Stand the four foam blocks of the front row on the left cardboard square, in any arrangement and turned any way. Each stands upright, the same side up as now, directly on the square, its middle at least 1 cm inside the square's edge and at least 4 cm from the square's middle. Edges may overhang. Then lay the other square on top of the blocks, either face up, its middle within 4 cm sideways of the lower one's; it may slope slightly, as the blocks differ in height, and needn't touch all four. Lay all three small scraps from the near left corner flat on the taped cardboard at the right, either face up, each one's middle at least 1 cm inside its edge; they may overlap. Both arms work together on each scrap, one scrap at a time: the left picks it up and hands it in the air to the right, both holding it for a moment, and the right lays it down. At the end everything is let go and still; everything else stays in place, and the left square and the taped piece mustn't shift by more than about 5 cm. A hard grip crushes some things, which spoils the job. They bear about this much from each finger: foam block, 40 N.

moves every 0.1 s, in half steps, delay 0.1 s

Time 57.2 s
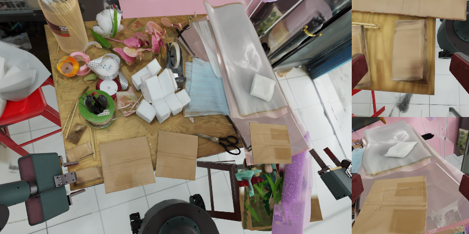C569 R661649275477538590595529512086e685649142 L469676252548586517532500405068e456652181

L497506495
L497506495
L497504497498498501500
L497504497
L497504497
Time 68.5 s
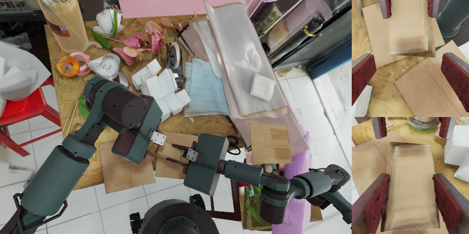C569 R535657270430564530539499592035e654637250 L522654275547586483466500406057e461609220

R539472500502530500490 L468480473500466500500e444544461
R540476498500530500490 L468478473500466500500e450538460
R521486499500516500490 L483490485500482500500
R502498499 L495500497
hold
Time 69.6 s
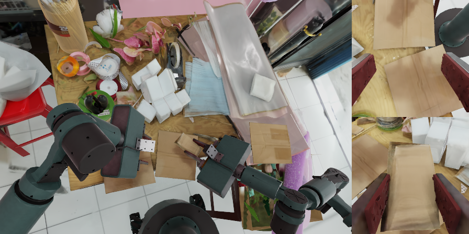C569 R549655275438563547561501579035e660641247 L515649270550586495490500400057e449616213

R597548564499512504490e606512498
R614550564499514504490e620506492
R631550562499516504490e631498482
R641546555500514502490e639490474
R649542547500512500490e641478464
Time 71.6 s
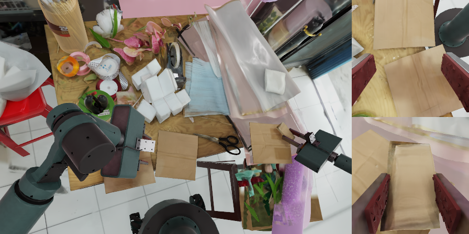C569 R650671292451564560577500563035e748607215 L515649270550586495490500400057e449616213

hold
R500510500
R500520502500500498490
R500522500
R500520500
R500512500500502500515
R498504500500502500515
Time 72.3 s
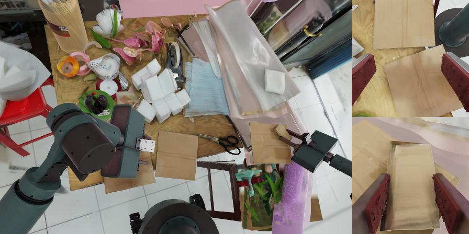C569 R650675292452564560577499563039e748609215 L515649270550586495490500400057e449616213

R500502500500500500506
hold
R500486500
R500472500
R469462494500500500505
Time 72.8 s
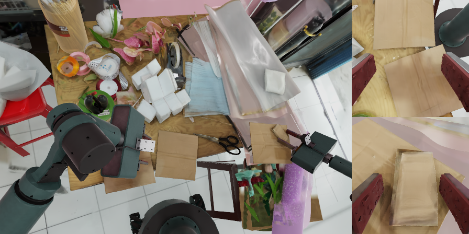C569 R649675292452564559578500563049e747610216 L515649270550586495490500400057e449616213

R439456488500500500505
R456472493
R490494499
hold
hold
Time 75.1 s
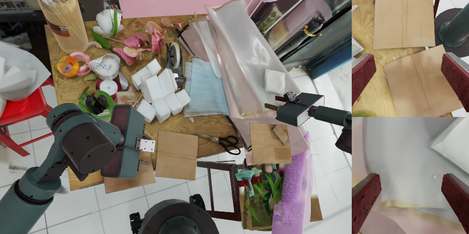C569 R636670323468582548583499556046e714631245 L515649270550586495490500400057e449616213

R498504501500498500472
R498504501500500500489e510482509
R497506503500500502495e512478509
R501504504
R500504502
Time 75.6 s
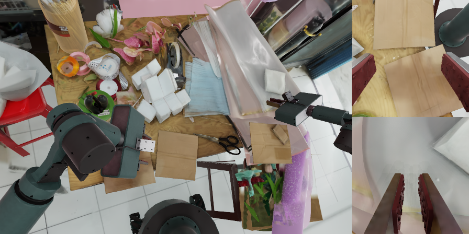C569 R635671324467582548582500557012e716629246 L515649270550586495490500400057e449616213

R498506501
R498506501e504484509
R500504502e508482510
R503504503
R500506502
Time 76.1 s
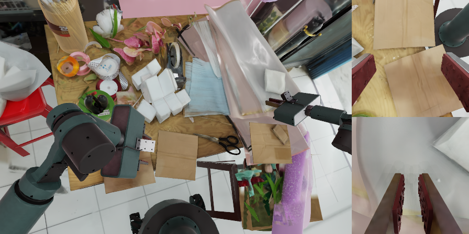C569 R635672324467582548582500557011e717627247 L515649270550586495490500400057e449616213

R500506500
R500506500
R500506500e504488507
R500506500e504486507
R502506500
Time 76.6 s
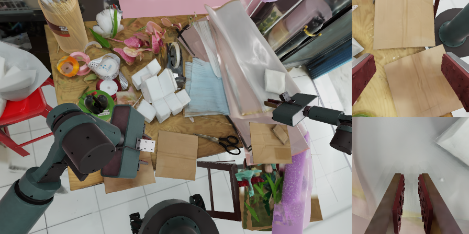C569 R635674324467582547582500557011e717626247 L515649270550586495490500400057e449616213

R500504502
R500506502
R500506500
R500506500
R500506500
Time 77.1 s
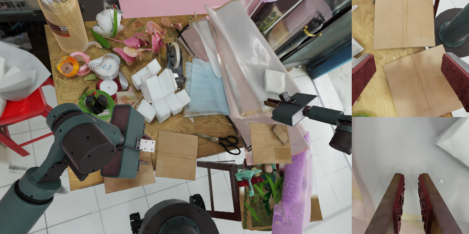C569 R635674325467581548582500557011e718625247 L515649270550586495490500400057e449616213

R500506500e503490505
R500506500e502488507
R500500500
R500500500
hold
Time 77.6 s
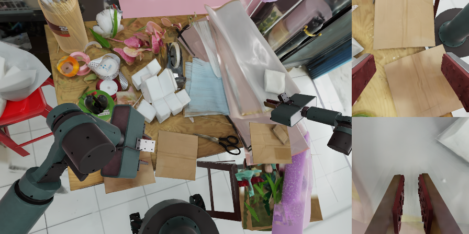C569 R635676325467581548582500557011e718624247 L515649270550586495490500400057e449616213

hold
R494500499
R488500497500504500500
R489500495
R491500496
R492502498500502500500
R490502498
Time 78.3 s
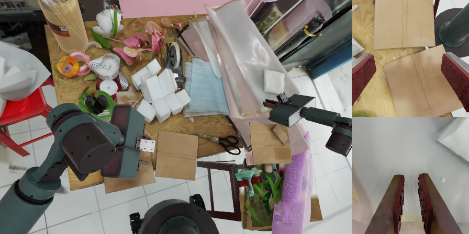C569 R633675324468581549584500554011e717625248 L515649270550586495490500400057e449616213

R491500496500502500500
R492500498
R492500498500502500500
R492500498
R496500499
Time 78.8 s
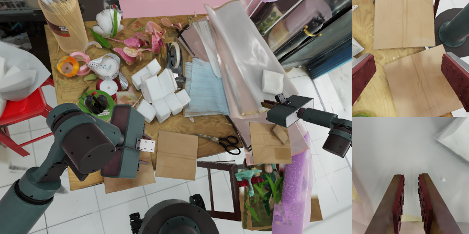C569 R631675324469581550585500553011e715625248 L515649270550586495490500400057e449616213

R496500499500502500500
R492500498
R490500498500502500500
R492500498
R493500496500502500500
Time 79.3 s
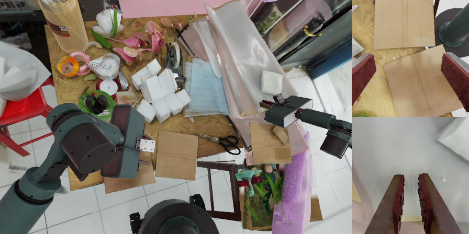C569 R630675323470581550586500551011e713626249 L515649270550586495490500400057e449616213

R493502496e488512499
R492502498500502500500
R494500499
hold
hold
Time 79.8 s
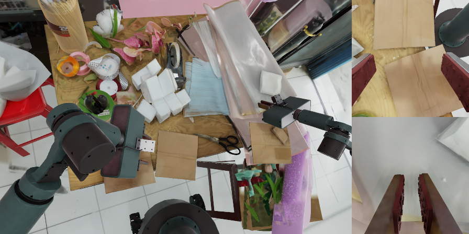C569 R628675323471581551587500550011e711628249 L515649270550586495490500400057e449616213

hold
R488502497500504500500
R477502494500506500500
R483500496
R485500496500504500500
R477500494500508500500
R483500496
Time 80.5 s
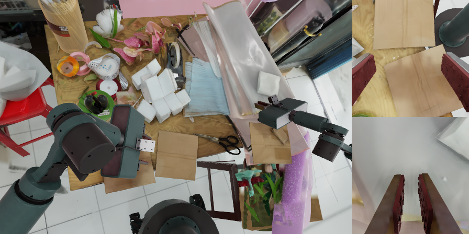C569 R623675322473581552589500545011e707629250 L515649270550586495490500400057e449616213

R483500496500504500500
R477500494500506500500
R483500496
R484500498500504500500
R476500496500508500500
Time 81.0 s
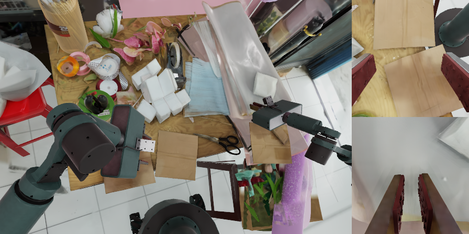C569 R619676320475581553591501541011e702631252 L515649270550586495490500400057e449616213

R483500496
R483500496500504500500
R476500498500506500500
R482500497
R494488499
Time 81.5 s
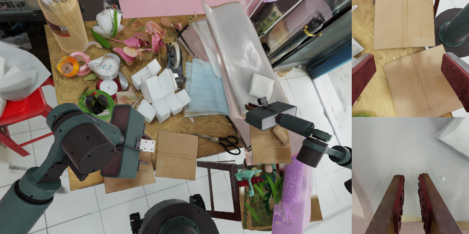C569 R613676319478581554593501537011e697632253 L515649270550586495490500400057e449616213

R500474500e491502502
R502458468500488500540e511502497
R500446434500476500540
R502468459500486500528
R502494492500498500509
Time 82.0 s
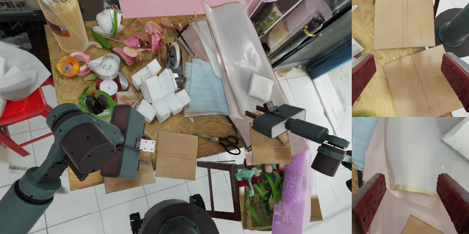C569 R612667311473581552589500546048e698631253 L515649270550586495490500400057e449616212

hold
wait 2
L474518506499490498500e484514483
L403564516498466493500e447548441
L318610515496442493500e414574391
L268630494496434499500e405570362
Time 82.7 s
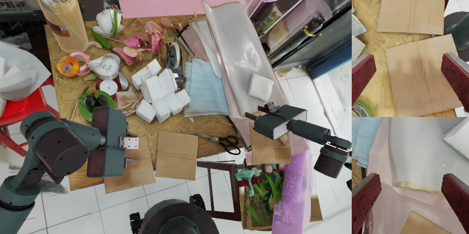C569 R612666311473581551589501546053e699631253 L501658272554584504508500400057e443621205

L272614470498442508500e417546365
L343572468499462510500e448522406
L438528484501486504500e481508462
L490506498
hold
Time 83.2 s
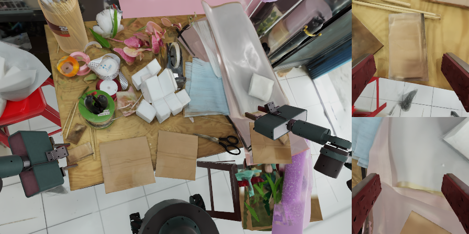C569 R612666311473581551589501546053e699631253 L461678268545587521543500410057e427631181

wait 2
L500504500
L500506498498498500500
L502506499
L502506500
L500508500500498502500
L500506500
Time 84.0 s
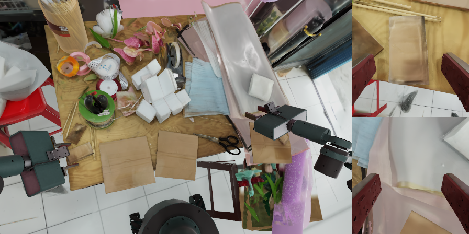C569 R612666311473581551589501546053e699631253 L462679268546586522543500410057e428632181

L500506500
L500508502500498500500
L502508500
L502506500500498500500
L500506500
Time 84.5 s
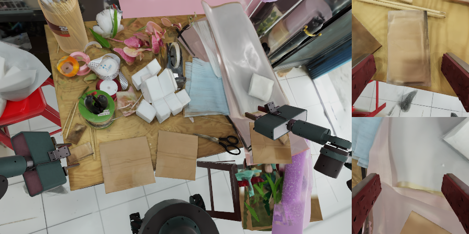C569 R612666311473581551589501546053e699631253 L462681268545587522545500410057e428632181

L500506500
L500506500
L500506500
L500506500
L500506500
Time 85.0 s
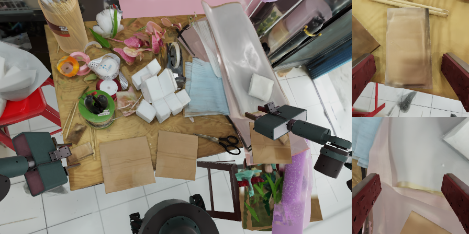C569 R612666311473581551589501546053e699631253 L462682269545587523545500411057e428633180

L500506500
L500504500
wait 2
L500498500
L500496498
hold
L500500500500500500469
L500500500500500500469
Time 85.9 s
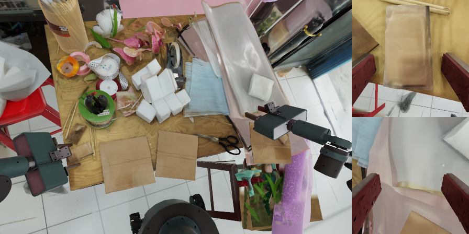C569 R612666311473581551589501546053e699631253 L462682269545587523545500411050e429633180

L500500498500500500484
L500498500500500500490
L500500500500500500490
L500500500500500500490
L500488500
L500476500
L529464485500516500490
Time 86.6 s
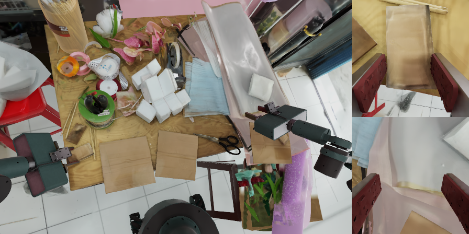C569 R612666311473581551589501546053e699631253 L462682268545587522545500411038e429633180

L557454471500532500490
L564452467500536500490
L564452467500536500490
L564452467500536500490
L566452469500536500490
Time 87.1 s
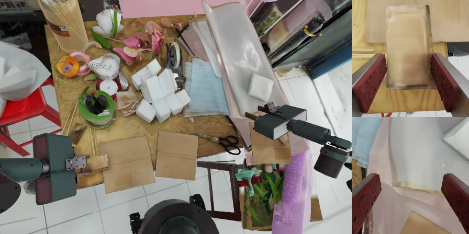C569 R612666311473581551589501546053e699631253 L477670260549587508518499402038e429629186

L566452469500536500490
L566450467500536498490
L536470482500520498490
L507492498
hold
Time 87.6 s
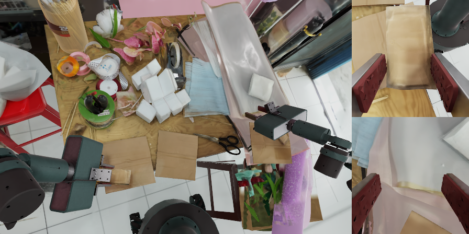C569 R612666311473581551589501546053e698631253 L492659253551586495491500400038e432625194

hold
R469496486501488502500e493502502
R392482447508456510500e474504506
R318462395516426519500e456508509
R298446355521416524500e446510509
R330442351521424524500e451508506
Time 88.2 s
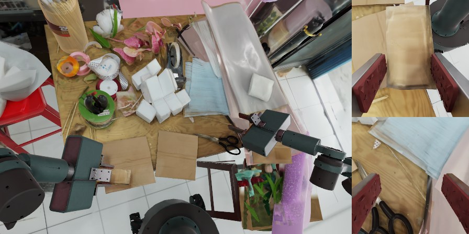C569 R586661295447573542564502577053e693633254 L492659253551586495491500400038e432625194

R395460395514450518500e468504504
R461484459504482507500e487502501
R495498495
hold
hold
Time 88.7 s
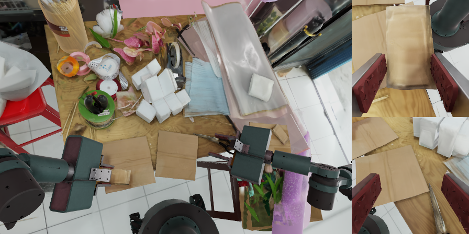C569 R566654276429564528537500593053e687634255 L492659253550586495491500400038e433625194

hold
L505500505e503500503
L516502517e513500514
L531502533501502496490e526500527
L546502547500504492490e540498539
L562502555500504492490e553492551
L575500561500506492490e564486558
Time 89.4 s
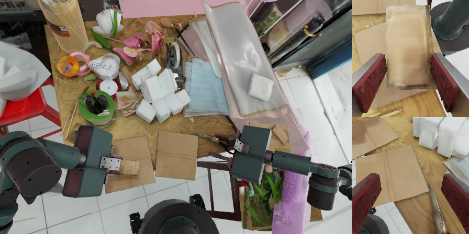C569 R566654276429564528537500593053e687634255 L499660261553584494489499401038e440625201

L587498562500508492490e575480563
L599496558499510496490e583472563
L606496552500512498490e591464563
L608492544502514499490e593458555
L605492533500514500490e595452549
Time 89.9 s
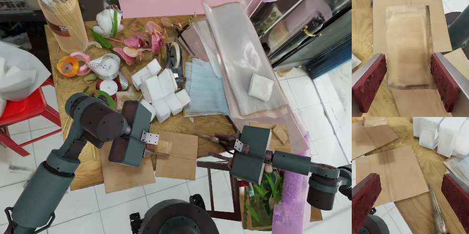C569 R566654276429564528537500593053e687634255 L524660276556582488480500402038e461618216

L601492524501514504490e593448540
L595492516503514505490e589448531
L583490507503514505490e581450523
L568492501502512507490e573454515
L554494497502510507490e560462509
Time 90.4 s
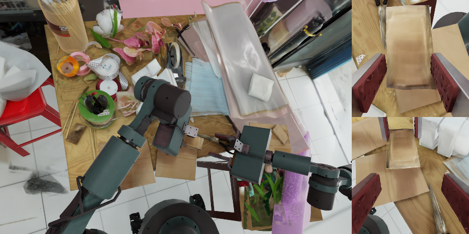C569 R566654276429564528537500593053e687634255 L548659281551584482468500405038e484605225

L540494498503508505490e544470505
L523496498e526482503
L508498500e510494501
hold
hold
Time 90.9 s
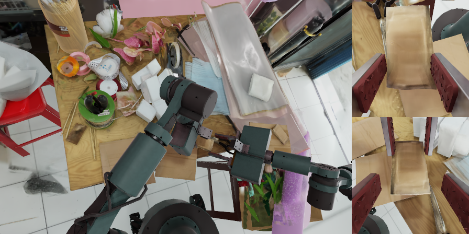C569 R566654276429564528537500593053e687634255 L555659280547586482464500407038e492600227

hold
hold
R493506504
R484514506
R482516506
R482516508
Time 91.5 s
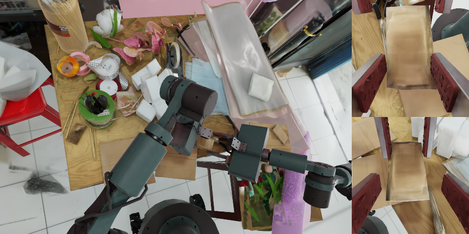C569 R564656278429564529538500593053e685634255 L555658281547586482464500407038e492600227

R482516508
R482516506
R491510504500500500472e496492507
R498502501500500500472e502488509
R500498500502498500487
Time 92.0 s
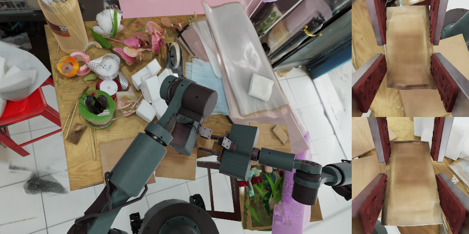C569 R560660279429564528537500593038e682634255 L555658281547586482464500407038e492600227

R500500500500500500490 Le511506497
R500500500500500500490 Le511508497
R500500500500500500490
hold
hold
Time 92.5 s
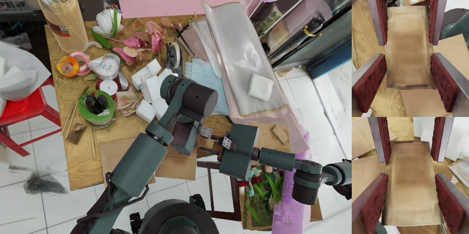C569 R560660279429564528537500593037e683634256 L555658281547586482464500407038e493600226

hold
hold
L500500500500500502520
L500500500500500502520
R514488495 L489486503500500500509
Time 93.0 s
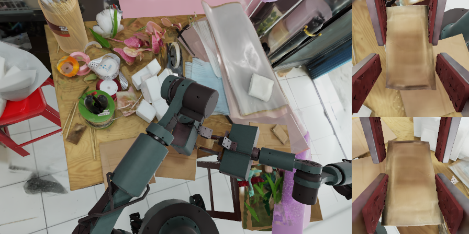C569 R560660279429564528537500593037e683634255 L555658281547586482464500407052e492601226

R525478490 L477472509
R541472494500514500490 L479462486500484500500
R552466499500528500490 L485458461500468500500
R554464497502530499490 L482466448500466500491e442600467
R556464498500530498490 L484466450500466500491e465578468
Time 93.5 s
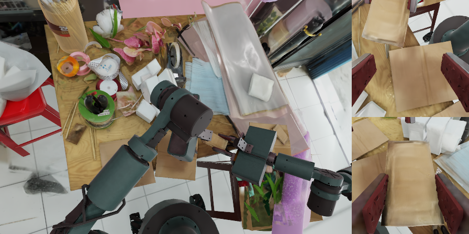C569 R570652278433564538550499587037e686634255 L551649276550586489479500402055e483610224

R556464498500530500490 L488464451500466500500
R557464496502530500490 L485464453500466502500
R532482498500516500490 L492480475500482500500
R504496499 L499498496
hold
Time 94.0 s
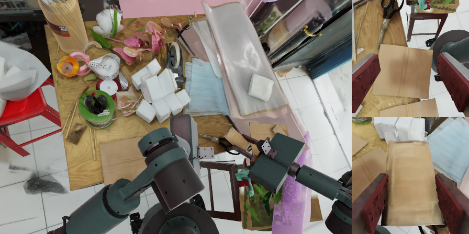C569 R583645278444564552568499573037e686636253 L548640266551586502504500400050e476622218

hold
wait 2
R507506504500502502490e512506493
R529522516497506505490e541516477
R557542527494512509490e577524456
R588560535492516508490e606524432
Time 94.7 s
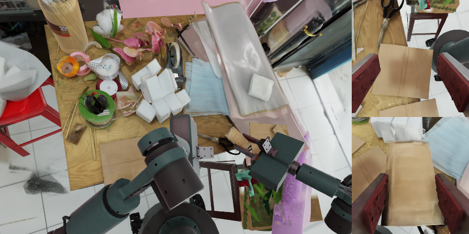C569 R586648280443563553570503572037e692637249 L548641266551586502504499400050e476622218

R613570533494516507490e626516413
R632572526497514503490e637498399
R643568514500512498490e635474394
R640556503504508493490e623454399
R627546489504502491490e606438410
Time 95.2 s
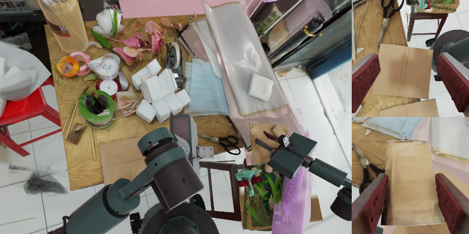C569 R619665286448563558578507562037e724637226 L548641266551586502504499400050e476622218

R603530483504498491490e582434428
R577520481502496490490e558442451
R543512486502498492490e531464475
R516504496e510488492
hold
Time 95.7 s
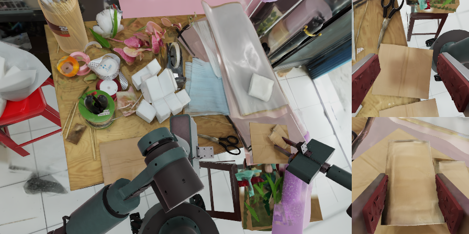C569 R640671284452564560578499563037e742624211 L548641266551586502504499400050e476622218

hold
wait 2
R500510500
R498520500
R500524500
R500522498500500502490
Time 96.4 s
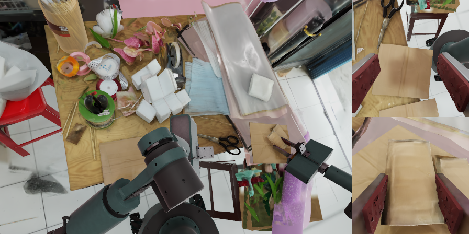C569 R640673283452564560578499563037e742625210 L548641266551586502504499400050e476622218

R500512498500500502514
R500502500500498500514
R500500502500500500506
hold
R500486500
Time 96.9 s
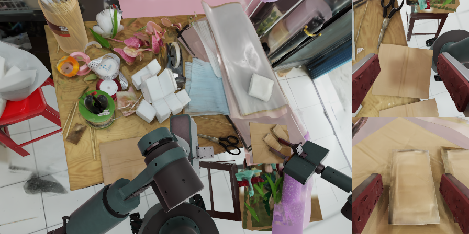C569 R640676283451564559577500564050e741626209 L548641266551586502504499400050e476622218

R500472500
R469462498
R439456495
R457470497
R487492501
